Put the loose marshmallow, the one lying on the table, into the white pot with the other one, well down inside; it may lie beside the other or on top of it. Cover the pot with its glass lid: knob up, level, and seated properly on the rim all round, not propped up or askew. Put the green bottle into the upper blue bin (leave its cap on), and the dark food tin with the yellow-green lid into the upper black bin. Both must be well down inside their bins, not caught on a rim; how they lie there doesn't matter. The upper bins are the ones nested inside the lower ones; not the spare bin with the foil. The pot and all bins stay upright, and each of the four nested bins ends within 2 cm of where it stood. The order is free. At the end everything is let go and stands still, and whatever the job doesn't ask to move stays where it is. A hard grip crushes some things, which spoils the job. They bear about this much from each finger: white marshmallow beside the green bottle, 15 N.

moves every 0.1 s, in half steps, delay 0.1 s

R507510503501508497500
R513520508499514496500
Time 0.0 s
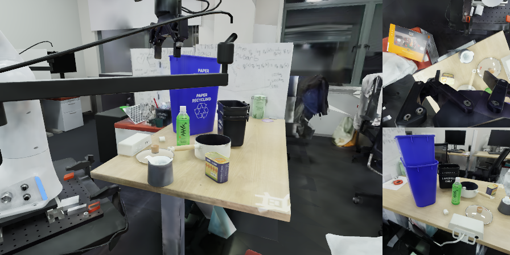C517 R486506428496599489433506574089e375439396

R527544516499530491500
R539564523501542487500
R551586531501558483500
R558600534500568481500
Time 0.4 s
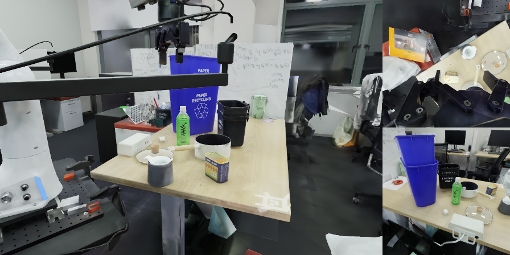C517 R489512431499599489444508582089e377438398

R562606536499574479500
R565610537500576478500
R566610536500576478500
R567608533500576478500
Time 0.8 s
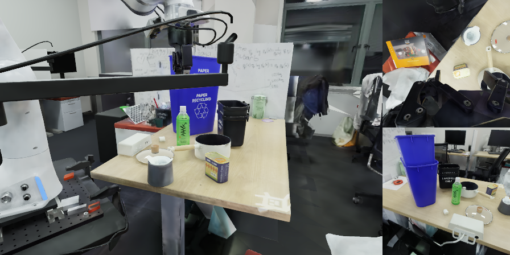C517 R498527437505599489477512597089e384437403

R567606530497576478500
R569606529497578478500
R570606531497578478500
R570608531497576478500
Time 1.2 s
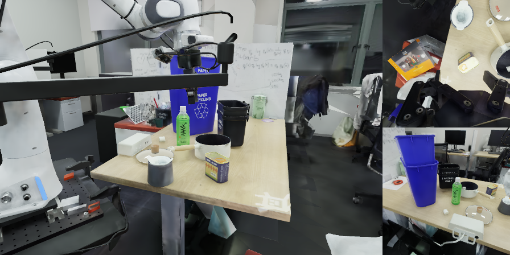C517 R507543443511599487516512598089e394438410

R573608531497576478500
R577606531497576478500
R581606533497576478500
R584608534497574478500
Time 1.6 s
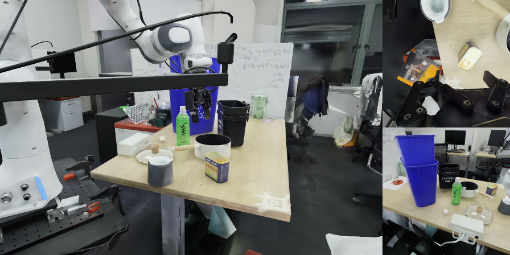C517 R514559447515597481553508585089e407441418

R579608530499566479500
R574608526497558481500
R563598512497540485500
R554586498498528489500
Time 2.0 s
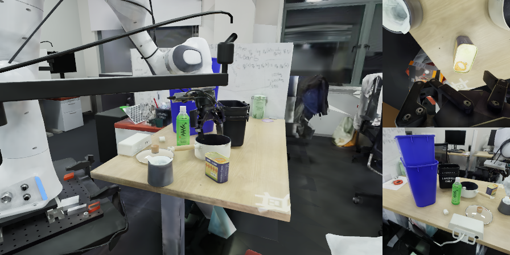C517 R523575452516596476577503563089e421448426

R542562492497516492500
R533542488497508495500
R524520494497504495500
R518506498
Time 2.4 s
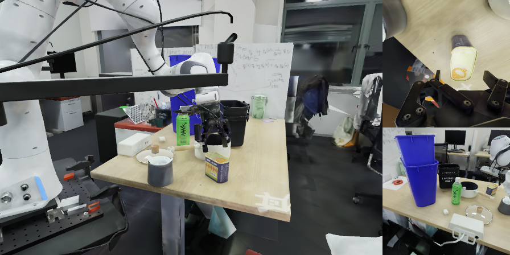C517 R527586451516595474583501556089e429453431

R514498500
R513496498
R511496498
R509498499
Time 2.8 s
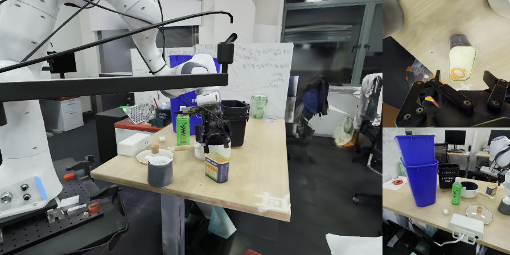C517 R528586451517595474583501556089e430454431

R506500498
R504502499
hold
hold
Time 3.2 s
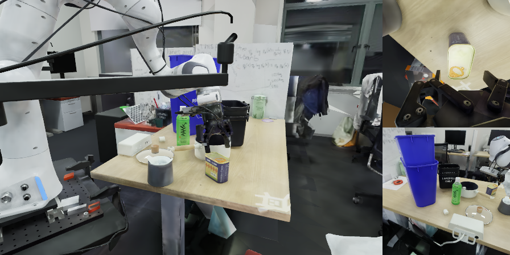C517 R529586451518595473583500556089e430454432

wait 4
R500518493
R501534487500496500500
R503548483
R503554483
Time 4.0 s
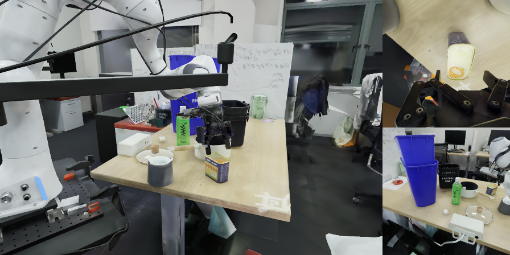C517 R530588450518595473583500556089e431455432

R501544487
R501532490
R503516493
R502506496
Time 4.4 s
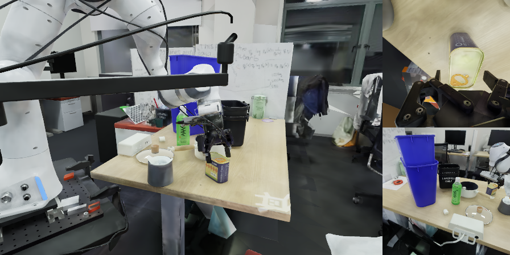C517 R530595448518595473582501557089e434458434

R503500498
hold
hold
hold
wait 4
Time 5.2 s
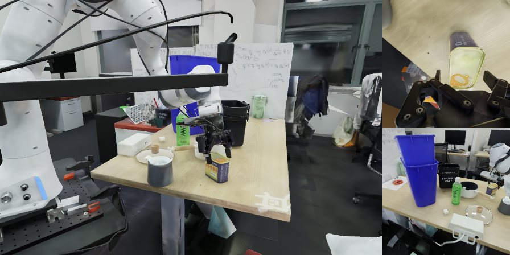C517 R530595448518594473582500557089e434458434

hold
hold
hold
hold
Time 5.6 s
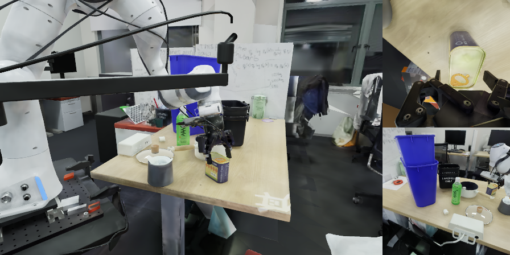C517 R530595448518595473582500557089e434458433

hold
hold
hold
R499500498500500500460
R499500498500500500460
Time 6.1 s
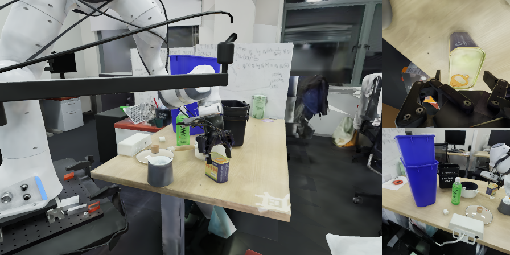C517 R530595448518595473582500557087e434458433

R499500498500500500460
R500500500500500500460
R500500500500500500460
R497500499500500500460
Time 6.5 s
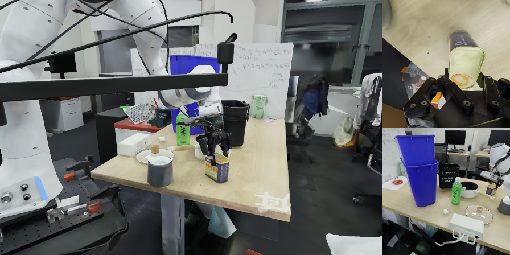C517 R530595448518595473582500557057e434458433

R497500499500500500460
R497500499500500500460
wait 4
R498482501
R498466501
R504430517503492501490
R509396532504484499490
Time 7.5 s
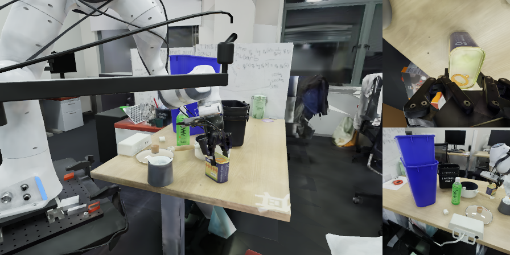C517 R530595448519595473582500557057e434458433

R518362557506472498490
R522342574507466500490
R524340592507460500490
R524348603508458502490
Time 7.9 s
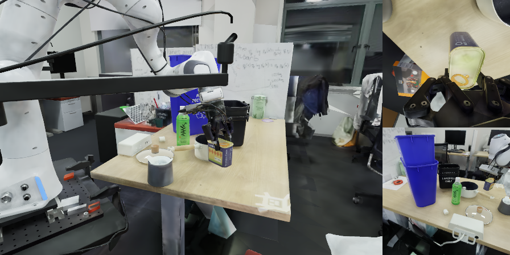C517 R534580457525595479574496567057e429454431

R525362612508456502490
R527374618508456502490
R529382622508456502490
R531384625508454502490
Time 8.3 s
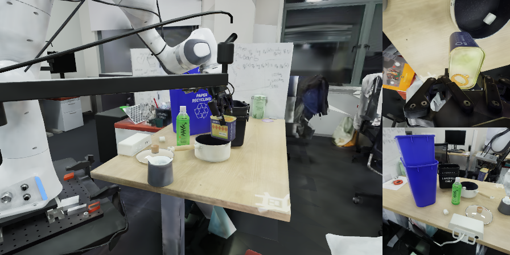C517 R539562474531594489557490581057e425450430

R535384627508454502490
R536386629508454502490
R541394633508454502490
R546402640508454502490
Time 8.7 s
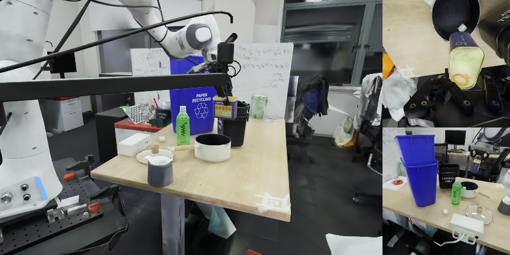C517 R543545492535594500538486592057e425451431

R551422651510454501490
R554440660509454499490
R557460668509454499490
R559474671509454499490
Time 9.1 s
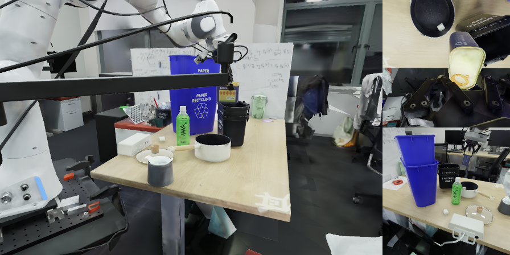C517 R549534512536593511517482597057e429456436

R556486666509456499490
R552494657508460497490
R542500635508466497490
R535502616506470498490
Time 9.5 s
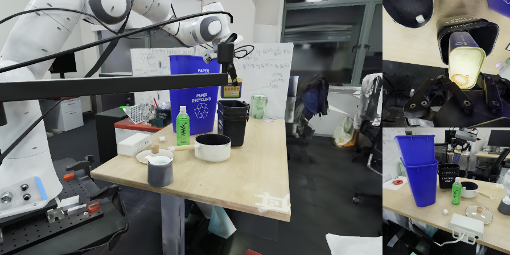C517 R555533533536591521497479598057e438468444

R524500587506476498490
R516496568504482499490
R507492548506486501490
R499486534504490502490
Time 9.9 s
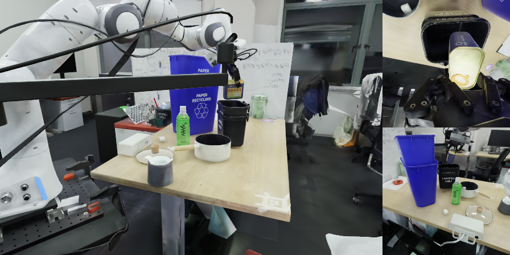C517 R560535543536590525489478597057e444479449

R494484528502492503490
R489484524502492503490
R488484522502492503490
R486486523502492503490
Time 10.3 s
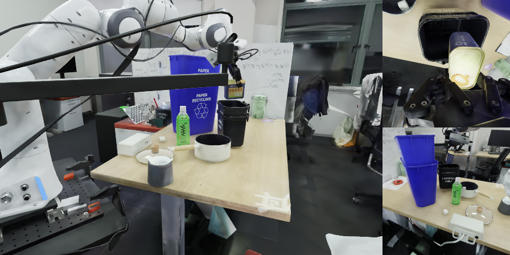C517 R561535544536590526488477597057e445481451

R490488518502494503490
R494492513
R501496504
R503500498
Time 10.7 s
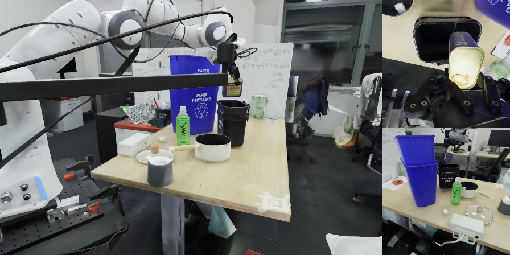C517 R559533547534590528485476596057e445482452

R504502495
R502502496
hold
hold
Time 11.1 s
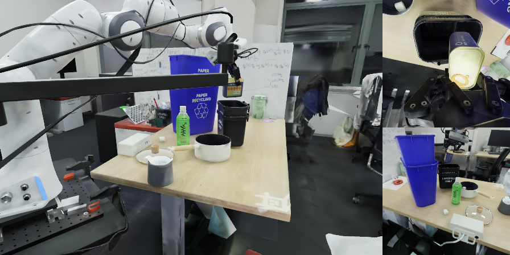C517 R559534547534590528485476596057e445483452

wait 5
R500516500
R500532500
R501556502498500501490
R502574503
R504582507
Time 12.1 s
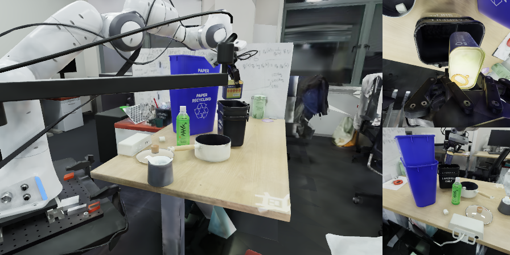C517 R559537547533591527485477596057e445484452

R504580507500500500490
R503574505
R503566505
R504562507
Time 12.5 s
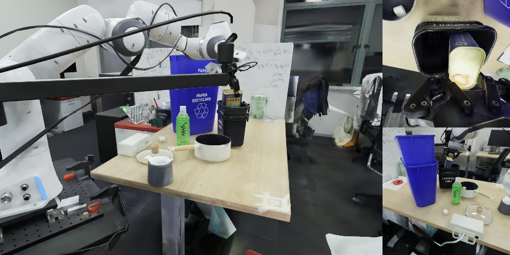C517 R559549547531591526485478596057e446488453

R503560505502500499490
R502558506
R502556506
R503554508502500499490
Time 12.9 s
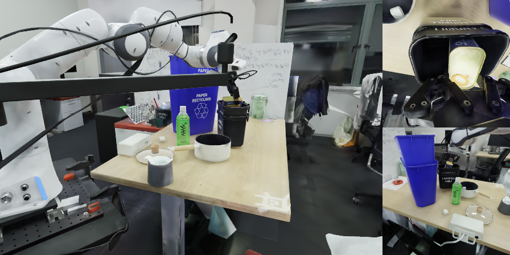C517 R560558547531592526485478596057e447491454

R503552508
R503550508
R504548509502500499490
R504548509
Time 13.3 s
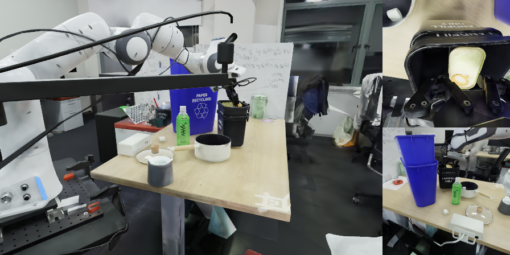C517 R559565547530592525485479597057e448494455

R504546509
R507546510
R508546512
R508542512502500496490
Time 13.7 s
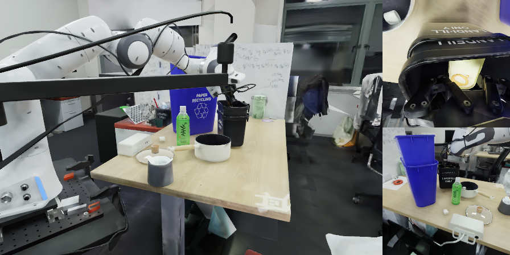C517 R559572547529592524485479597057e449497455

R508538512
R508530512
R507522510
R507514510
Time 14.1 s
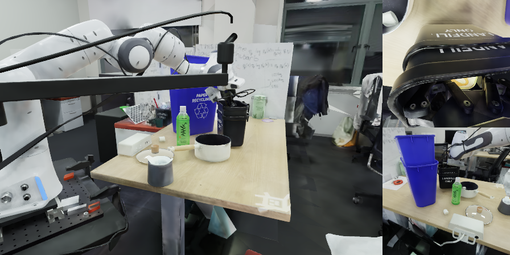C517 R559578548529593524485480597057e449500456

R507506507
R507502507503500498514
R507502507503500498514
R507502507503500498514
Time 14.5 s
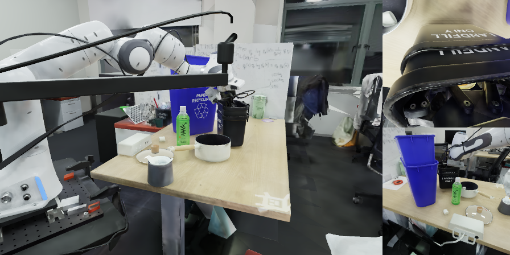C517 R559578548529592524485479597060e449501456

R504506507502500499508
R501514504
R497518502
R498516501
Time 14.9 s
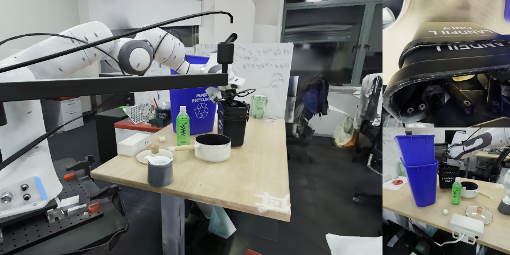C517 R560577549530592525485479597071e449501457

R500508500
hold
R500496500
R500494500
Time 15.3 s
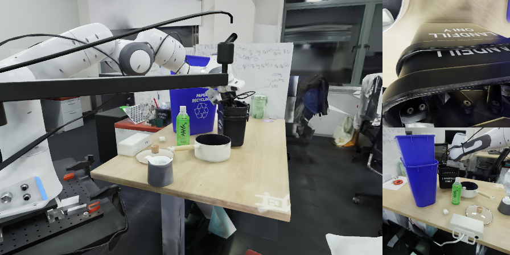C517 R560580549530592525485479597071e450503457

hold
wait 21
R498486497
R498470497
R496452498499496498500
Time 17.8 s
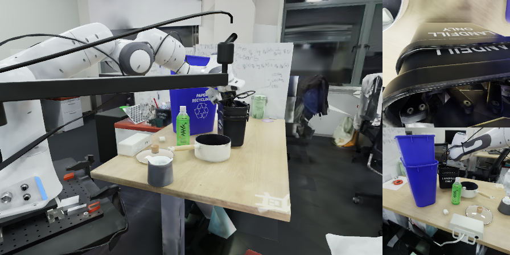C517 R560578549530592525485478596071e449502457

R492438498496492498500
R483432497493484497500
R480428494491478497500
R471422488488468496500
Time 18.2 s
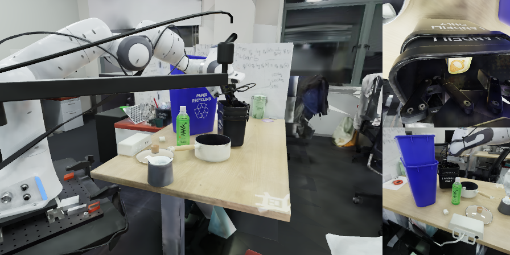C517 R560570550531591526480479596071e448497456

R465418480484460494500
R455414472480450491509
R448414465476442489509
R434428457471432485506
